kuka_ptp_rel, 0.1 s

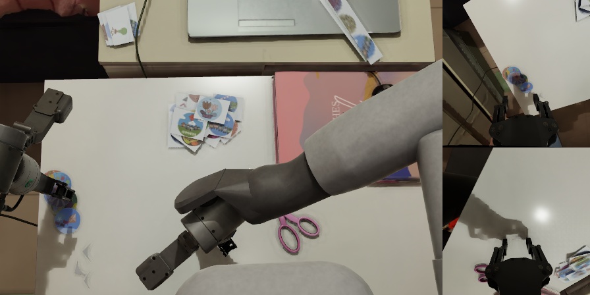R joints 90 -5 -124 -104 52 53 22, 198 60 21, 0 2 -100, 78 62 1, 42. L joints -102 83 121 -122 -133 63 49, 269 330 104, 0 0 -100, -33 -95 0, 56. Camera 121 49 1098, 21 0 -98, -2 -100 0

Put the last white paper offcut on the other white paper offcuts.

R: PTP_REL {A1 -1.20, A2 0.41, A3 0.29, A4 0.31, A5 -2.19, A6 0.57, A7 0.99}
R: GRIP(42.7)
L: GRIP(56.6)
